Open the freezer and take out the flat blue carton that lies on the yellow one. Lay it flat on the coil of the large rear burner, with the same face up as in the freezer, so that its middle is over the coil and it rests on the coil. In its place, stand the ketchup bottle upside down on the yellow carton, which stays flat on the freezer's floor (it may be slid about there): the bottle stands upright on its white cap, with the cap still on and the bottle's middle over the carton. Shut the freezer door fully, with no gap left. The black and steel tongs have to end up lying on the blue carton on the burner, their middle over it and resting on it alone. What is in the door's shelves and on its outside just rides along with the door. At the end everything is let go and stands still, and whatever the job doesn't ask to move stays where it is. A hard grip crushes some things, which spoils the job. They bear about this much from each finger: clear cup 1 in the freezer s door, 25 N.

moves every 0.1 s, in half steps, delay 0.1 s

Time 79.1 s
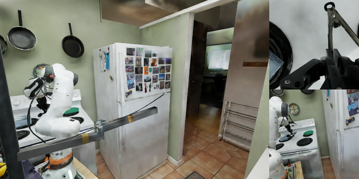C512 R284620540502598521599501488009e378524460

R505496498
R504498500
R504500500
R504502502
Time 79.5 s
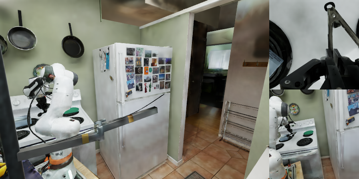C512 R284619540503598520599500488009e378523460

R504502500
R504502500
R504502500
R503502499
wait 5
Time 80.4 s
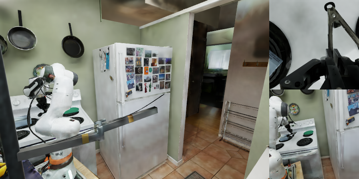C512 R284619540503598521599499488009e378523460

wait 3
R463502498499492502490
R429502496499484502490
R380504493499474502490
R340506494499466502490
R320514498496462498490
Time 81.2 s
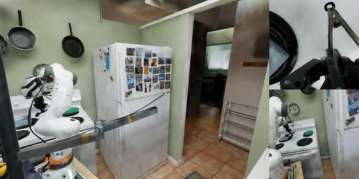C512 R276617537501597522600500496009e375525461

R315522504495460497490
R314530510495462497490
R315534513495462497490
R323538515495464496490
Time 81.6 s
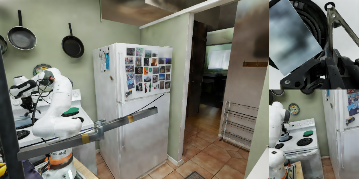C512 R251615533495597523599501516009e363535469

R330538514495466496490
R355548516496472494490
R380556517496478494490
R420576520496486494490
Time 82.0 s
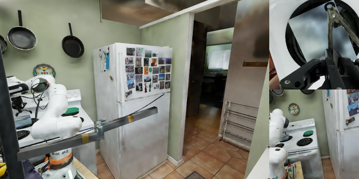C512 R228616532491597521594502533009e346549472

R450590523496492494490
R476596522499496493490
R490596522499500493490
R496574518501500494490
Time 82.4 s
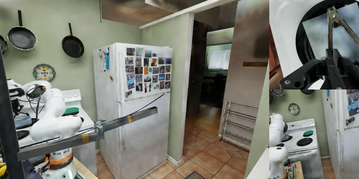C512 R220624532490598518593502537009e337560471

R493554514
R491538514
R490530513505500498490
R490530513505498498524
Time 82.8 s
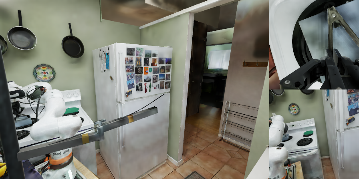C512 R221628533492598517593502537009e337562472

R490532511505500498524
R489526508503500499524
R493516506501500498515
R498476499500500500506
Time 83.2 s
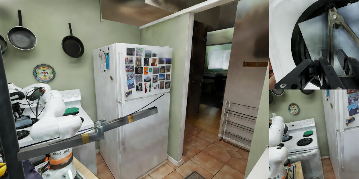C512 R220631534492598519593500538031e335564472

R503442493
R516410479
R528386464
R544372448498500495500
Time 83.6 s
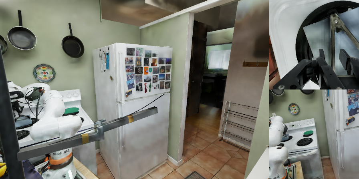C512 R218625534490597520592501538034e335563470

R556368436496502494500
R560392438494502493500
R562418443495502491500
R555458457495504491500
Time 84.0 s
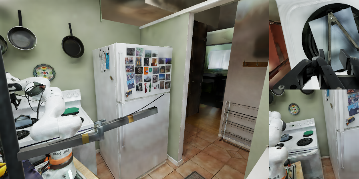C512 R220605528488597521592503539034e338554468

R546488468495504491500
R538506476495504491500
R534512478494506493500
R532510479494506493500
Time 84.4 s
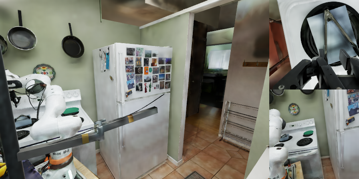C512 R222601526489597521592501540034e341550467

R529506480494506493500
R526502481496504494500
R519502482e512480493
R510502487
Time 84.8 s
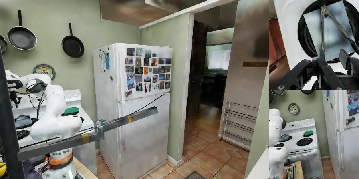C512 R225602525492598519592501538034e342548468

R505502494
R501502503
R499504506
R495502506
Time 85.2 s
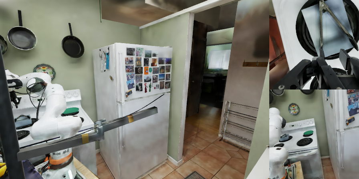C512 R227602523493598519593499538034e343546467

R491500505
R490498502
R488498501
R488496501
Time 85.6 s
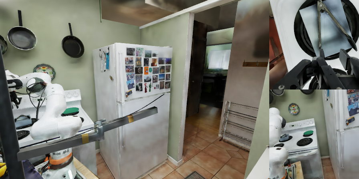C512 R227602524494598519593498537034e343546467

R490498502
R494498504
R496498503
R496500503
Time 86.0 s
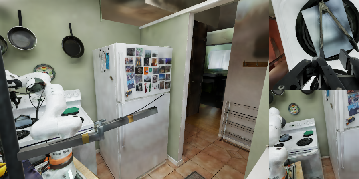C512 R226602524493598520593499538034e343546467

hold
hold
hold
hold
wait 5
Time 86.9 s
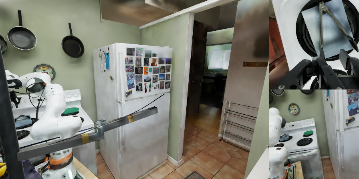C512 R226602524493598519593499537034e343546467

hold
hold
hold
hold
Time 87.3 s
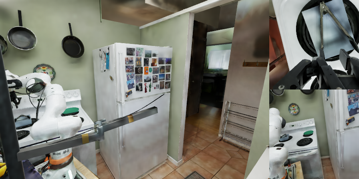C512 R226602524493598519593499538034e343547467

hold
